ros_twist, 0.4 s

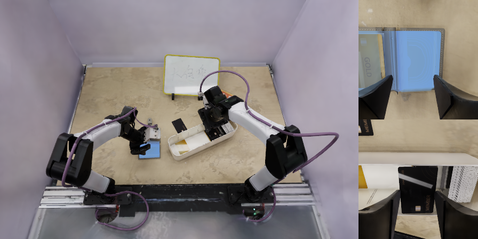R 289 -149 100, 32 13 -94, 41 -91 1, 53. L 217 166 33, -3 -56 -83, -100 -4 6, 63. Camera -159 13 957, 49 -1 -87, -1 -100 1

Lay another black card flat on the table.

right_twist: {linear: {x: 0.096, y: 0.093, z: 0.035}, angular: {x: 0.02, y: 0.03, z: 0.00}}
right_gripper: {position: 0.048}
left_twist: {linear: {x: 0.000, y: 0.000, z: 0.000}, angular: {x: 0.00, y: 0.00, z: 0.00}}
left_gripper: {position: 0.064}
